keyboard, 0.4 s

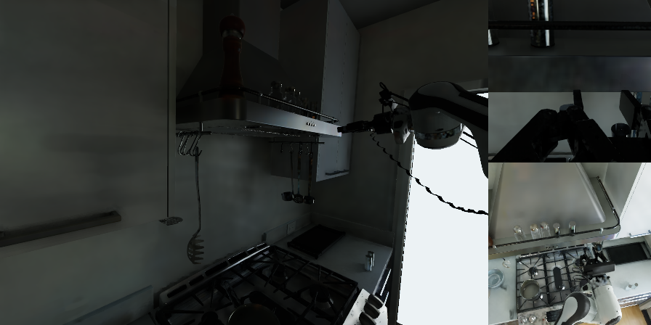R 394 -78 796, -70 13 70, 71 0 71, 43. Camera 691, 0 8 100, 100 -3 0

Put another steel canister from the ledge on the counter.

> a52 r78 s21 q1 x1
